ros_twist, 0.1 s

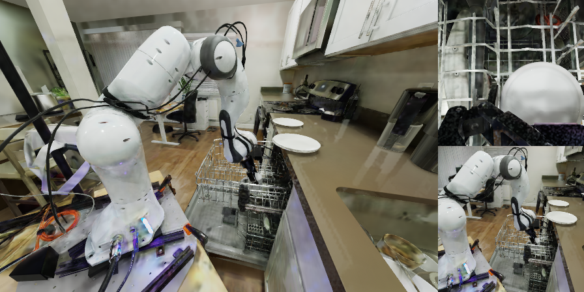R 596 -22 -245, 35 -40 -85, -75 -66 0, 88. Camera 29 -418 304, 52 73 -45, 81 -58 0

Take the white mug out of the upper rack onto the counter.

twist: {linear: {x: 0.000, y: 0.000, z: 0.000}, angular: {x: 0.00, y: 0.00, z: 0.00}}
gripper: {position: 0.088}
